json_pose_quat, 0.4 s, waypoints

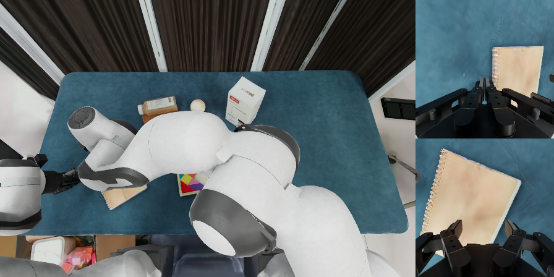R 363 338 48, -5 5 -100, 84 -54 -7, 70. L 299 477 36, 26 -37 -89, 51 -73 46, 2. Camera 123 11 856, 40 0 -92, 2 -100 0
{"right": {"position": [0.363, 0.338, 0.048], "rotation": [0.033, -0.876, -0.481, 0.012], "gripper": 0.070}, "left": {"position": [0.299, 0.477, 0.036], "rotation": [0.224, 0.926, 0.294, 0.069], "gripper": 0.002}}

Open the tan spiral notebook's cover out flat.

{"right": {"position": [0.364, 0.344, 0.037], "rotation": [0.027, -0.867, -0.496, 0.017]}, "left": {"rotation": [0.225, 0.926, 0.295, 0.070], "gripper": 0.000}}
